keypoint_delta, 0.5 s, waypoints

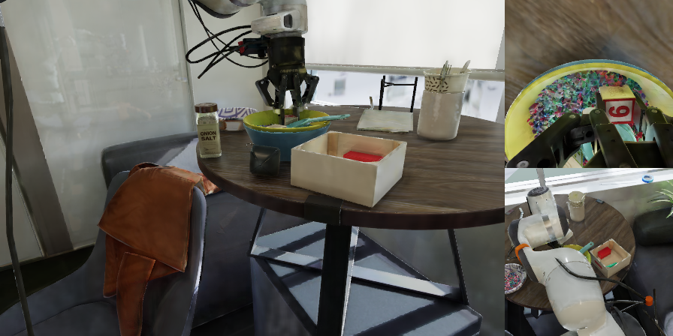R 72 154 661, 2 99 -11, 96 1 27, 30. Camera 215, -2 37 93, 100 5 0

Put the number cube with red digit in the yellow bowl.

R497499499529501507472500491
